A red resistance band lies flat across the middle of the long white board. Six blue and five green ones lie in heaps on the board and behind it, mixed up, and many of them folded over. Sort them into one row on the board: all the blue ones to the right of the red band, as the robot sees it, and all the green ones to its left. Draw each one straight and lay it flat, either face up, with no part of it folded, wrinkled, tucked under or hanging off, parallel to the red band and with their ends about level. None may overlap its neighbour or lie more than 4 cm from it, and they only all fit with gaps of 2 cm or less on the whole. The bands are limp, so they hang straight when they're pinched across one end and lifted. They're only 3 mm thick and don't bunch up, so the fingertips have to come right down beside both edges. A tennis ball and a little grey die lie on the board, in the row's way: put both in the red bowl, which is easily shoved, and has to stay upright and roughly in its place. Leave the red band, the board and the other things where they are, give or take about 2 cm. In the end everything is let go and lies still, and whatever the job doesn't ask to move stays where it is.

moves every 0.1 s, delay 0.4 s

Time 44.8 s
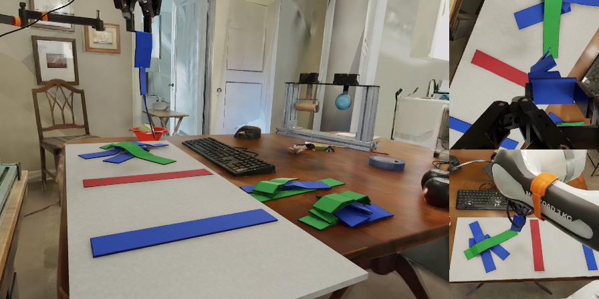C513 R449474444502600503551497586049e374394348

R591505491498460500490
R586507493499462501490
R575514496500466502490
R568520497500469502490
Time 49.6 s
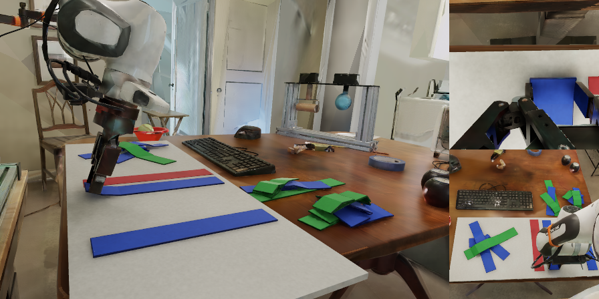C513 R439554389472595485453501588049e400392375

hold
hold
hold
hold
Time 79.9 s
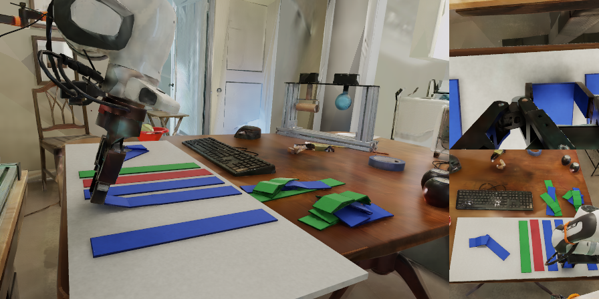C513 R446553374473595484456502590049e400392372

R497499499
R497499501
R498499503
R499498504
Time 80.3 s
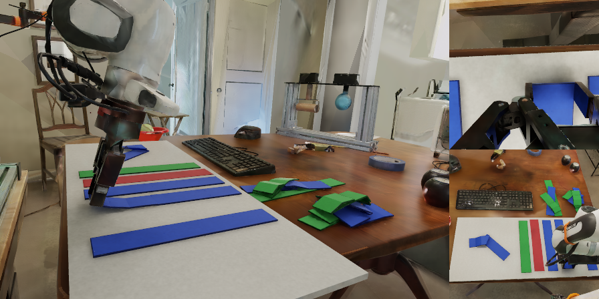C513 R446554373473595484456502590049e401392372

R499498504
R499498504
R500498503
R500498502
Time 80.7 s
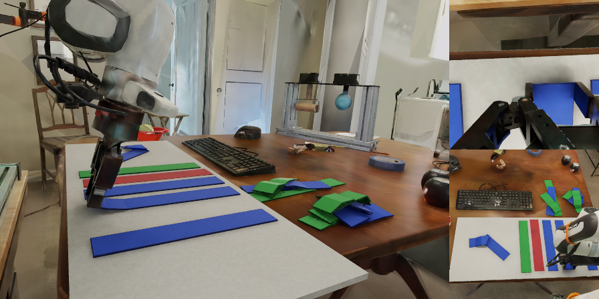C513 R445554372472595486455500590049e401392372

hold
hold
hold
hold
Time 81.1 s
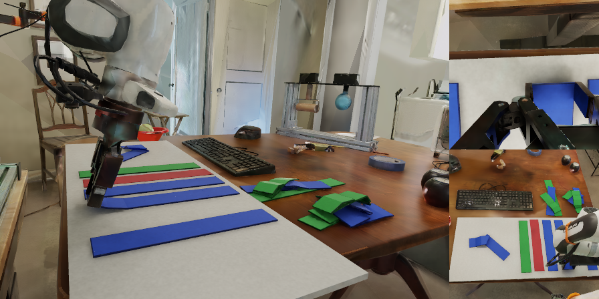C513 R445554373472595486455500589049e401392372

hold
hold
R500500500499500500514
R500500500499500500509
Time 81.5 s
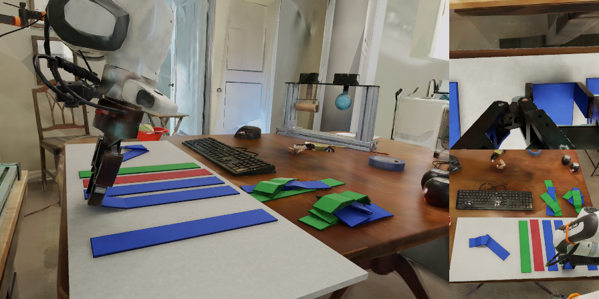C513 R445553373473595487455500589049e400392371

R500500499499500501509
R500499499499500501508
R500495499
R500490499500500500500
R504480504502498500500
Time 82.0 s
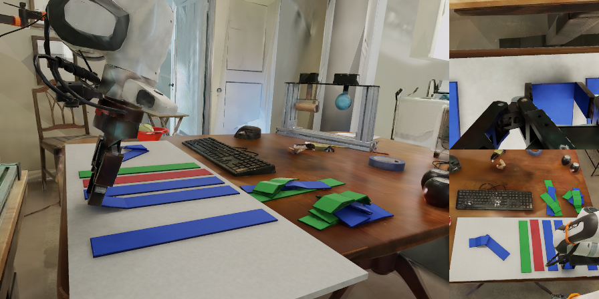C513 R445553374473595487455500589054e400392371

R507472509505496500500
R516467524511492501513
R523466536516489502513
R524475556520485501511
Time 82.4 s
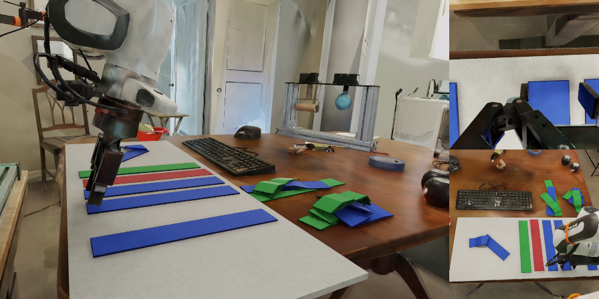C513 R445552374472595487455499589058e399392370

R522484570521482500500
R506494578517478497500
R493500581512476494500
R477503581507474490500
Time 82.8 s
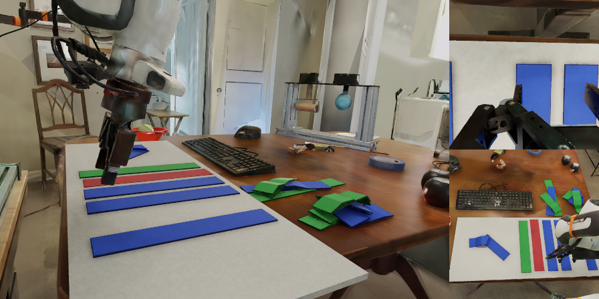C513 R449544381472596496450489586070e392391366

R466505582504473486500
R457505582502472485500
R453503583501473484500
R456505577500476485500
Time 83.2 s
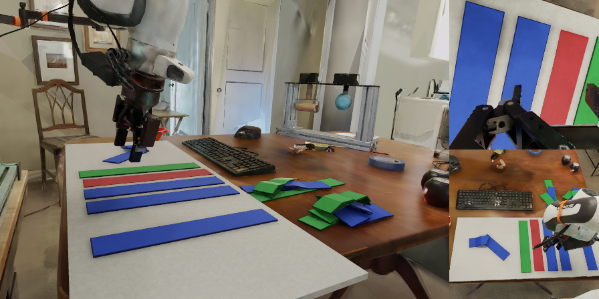C513 R450540404475596507433477570071e391391368

R460509570499477486500
R471520554498482489500
R479532541498486491500
R491542526498491494500
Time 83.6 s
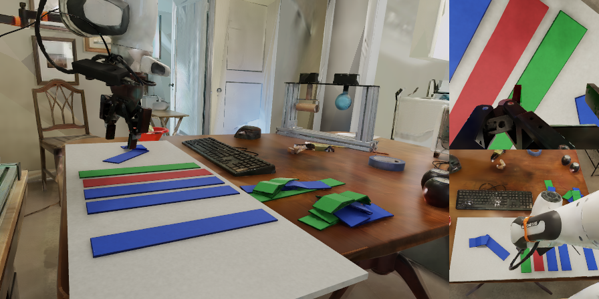C513 R437541429487599503413487547071e389390372

R498547517498495497500
R503544511498498498500
R504538509
R503528508
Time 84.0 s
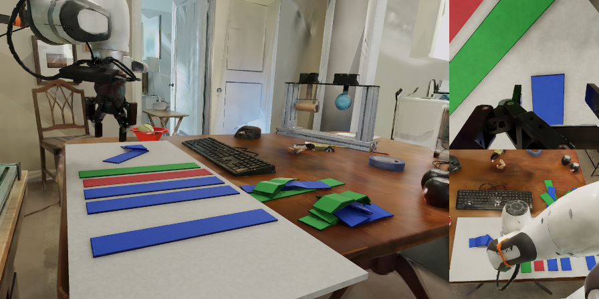C513 R427544445498600502405497530071e389391380

R502520508
R501513508
R501509508
R501507507
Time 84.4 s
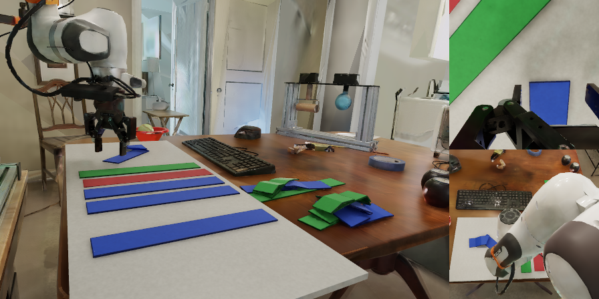C513 R426553446499600500404499527071e394393393

R501507506
R500507506
R500507505
R499506504
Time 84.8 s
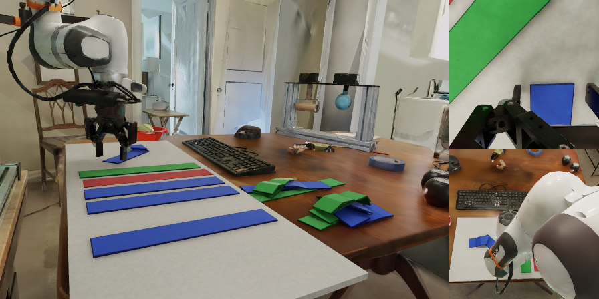C513 R427556447500600500404500527071e396395396

R500504502
hold
hold
R501498499
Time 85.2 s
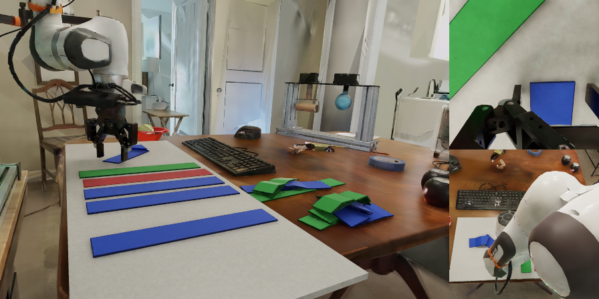C513 R427557448500600500404500527071e396395398

R501498499
R501498499
R501498499
R501498499
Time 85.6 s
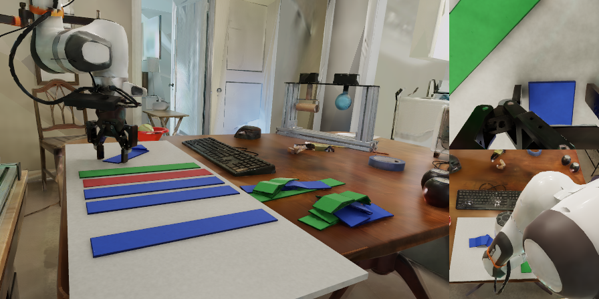C513 R427558449500600500404500527071e397396400

R501498499
R500498499
R500498499
R500498499
R499498500
R499498500
R499498499
hold
R499499498
R499500498
R498500498
R499500498
R499500498
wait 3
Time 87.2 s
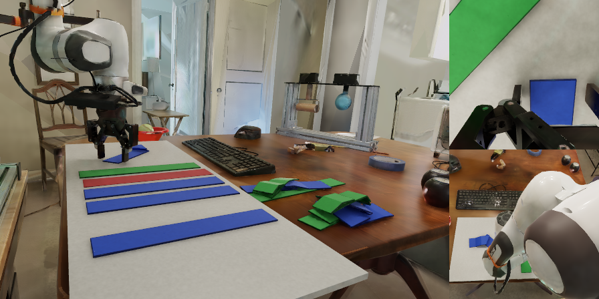C513 R427558449500600500404500527071e397396399

hold
R500501500
hold
R500502500
R500502500
R500502500500500501465
R500502500500500501465
R500502500500500500468
R500501500500500500477
R500501500500500500487
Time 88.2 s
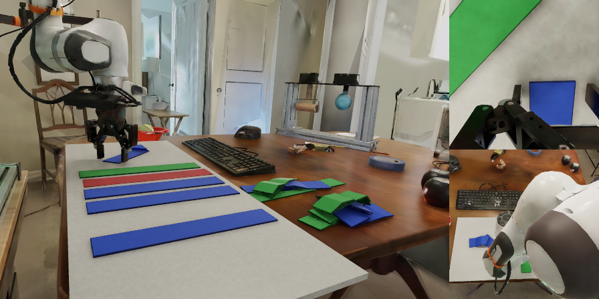C513 R427558448500600500404500527070e397396399

R500501500500500500487
R500501500500500500487
hold
R500498501
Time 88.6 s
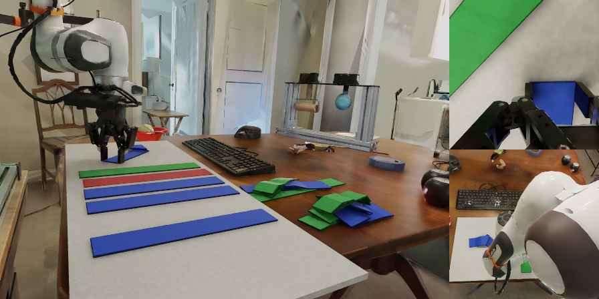C513 R427558448500600500404500527049e397396399

R500495501
R501485503
R501476506
R503460510
R505448514500502500490
R507434518
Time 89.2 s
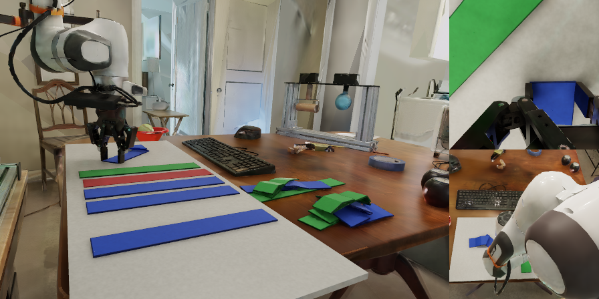C513 R427557448500600500404500527049e396396398

R508424520501503499490
R509413524501503499490
R508406526500503499490
R508401528500503498490
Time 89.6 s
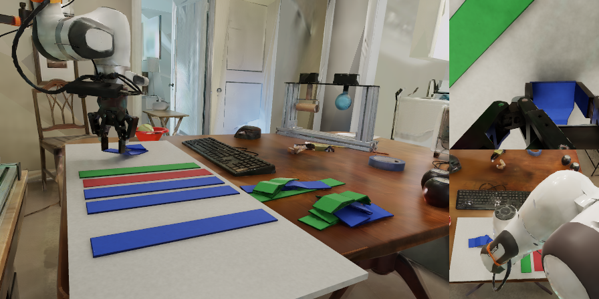C513 R427549451499600499403499526049e393393391

R507400531500504498490
R510403529500504498490
R513408526499505498490
R520419518499506499490
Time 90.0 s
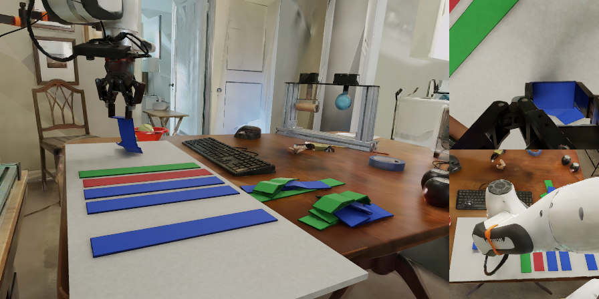C513 R430525458498600500404498528049e385390375

R527428512499508499490
R537441501498510499490
R547451490498511499490
R558464477498513499490
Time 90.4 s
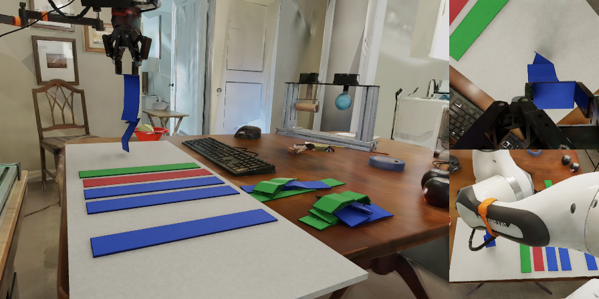C513 R432497466499600501405499530049e380390365

R565473468498515499490
R573485458498516500490
R578493451498517500490
R582499447498517500490
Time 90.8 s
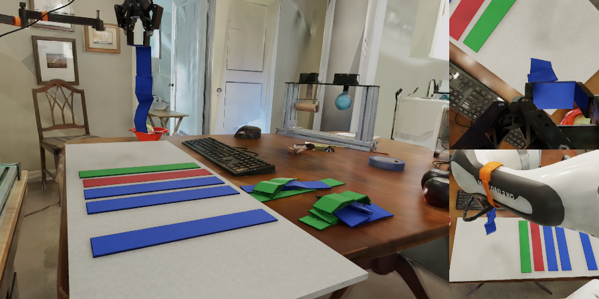C513 R441479466499600502407499538049e380390363

R584502445497517500490
R585502446497516499490
R586503446497516499490
R587503447497516499490
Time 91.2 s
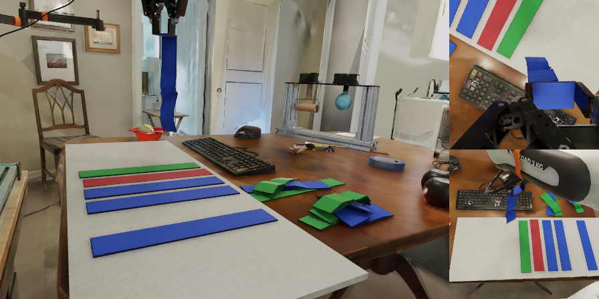C513 R462474452499600502415498553049e381390363

R589503447497517499490
R588504449497517499490
R588506451498516500490
R581512456498515500490
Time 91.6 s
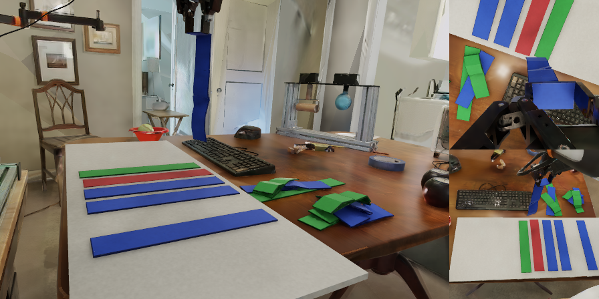C513 R485474434499600502426498567049e386390366

R576517460498514500490
R565525466498512500490
R558531471498510499490
R544535476498508499490
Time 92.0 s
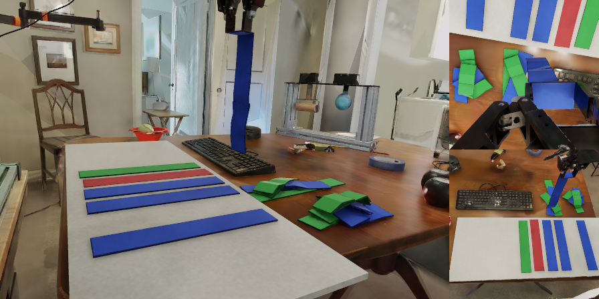C513 R508476416500600502439499579049e396391373

R532538478498506498490
R514538481498504498490
R500538483499502498490
R482535483499501499490
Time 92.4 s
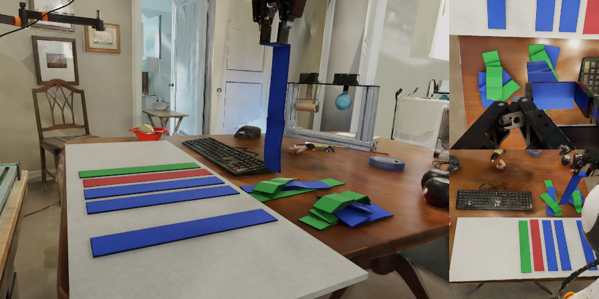C513 R523483403498600501450498586049e407395380

R469531480499500500490
R456525476499500501490
R446519472498499502490
R438517469498499502490
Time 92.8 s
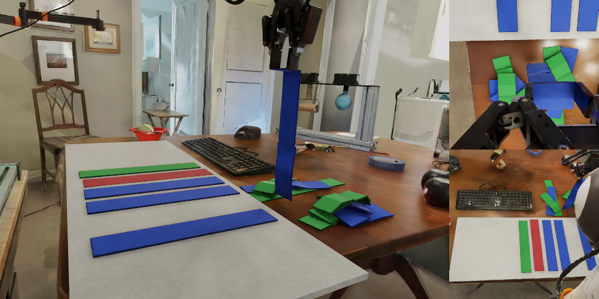C513 R526495397497600499454500589049e412397382

R434516468497500503490
R432521469497501504490
R432525469496501505490
R434533469496501505490
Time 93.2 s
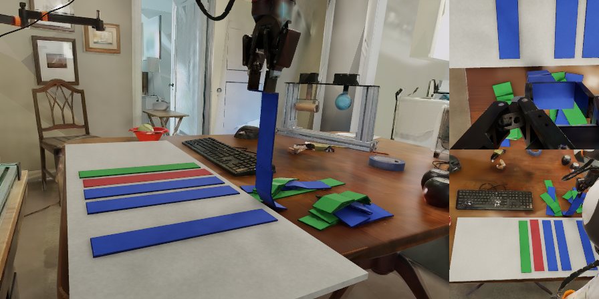C513 R514505389492600497453499588049e408395379

R437539469495501505490
R441544471496502504490
R444548472496502504490
R449549474496502502490
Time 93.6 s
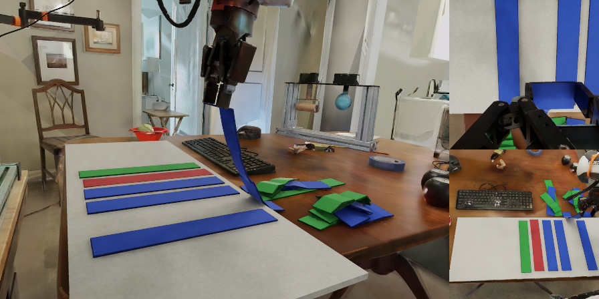C513 R493512379483598492452499588049e399392370

R454550475497501501490
R460548478497501500490
R465547479
R473543481497501499490
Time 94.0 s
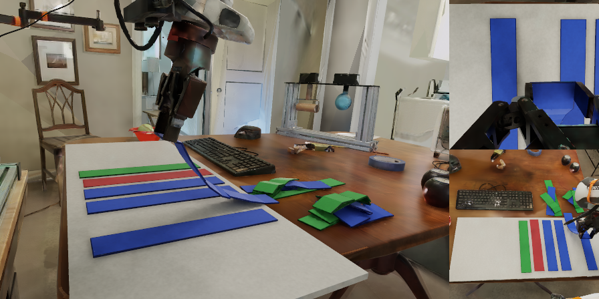C513 R474526370474596488453498588049e395391367

R479540482497501499490
R486534484498501498490
R490530484
R495524486
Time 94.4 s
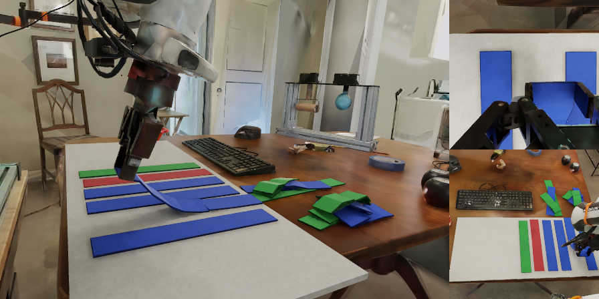C513 R460540364471595487453498588049e396391366

R498519488
R501513491
R503510493
R505507494
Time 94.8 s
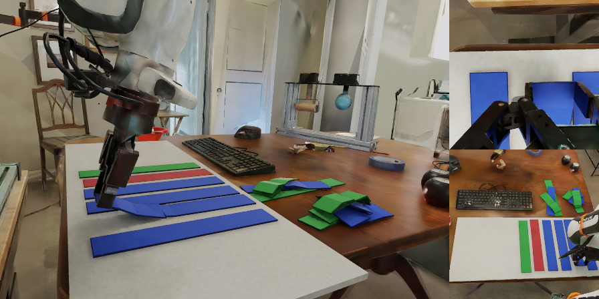C513 R453549361471595487454498589049e401392369

R505505495
R505504495
R506503495
R506503495
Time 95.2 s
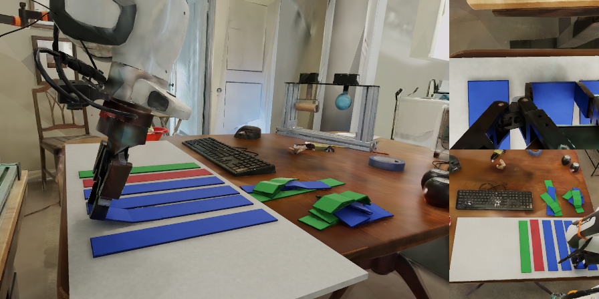C513 R452553360471595486453499588049e404393371

R506503496
R505502496
R503502497
R502501499
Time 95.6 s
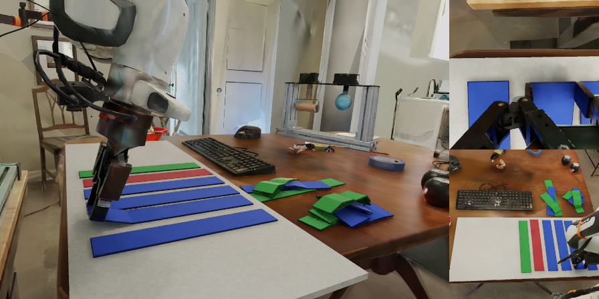C513 R452553359471595486453499588049e405393371

hold
hold
hold
hold
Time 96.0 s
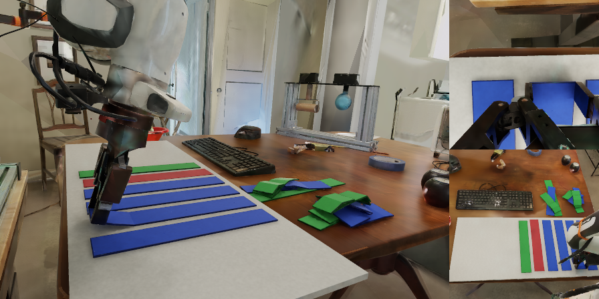C513 R453554358473595486454500589049e405394372

hold
hold
hold
hold
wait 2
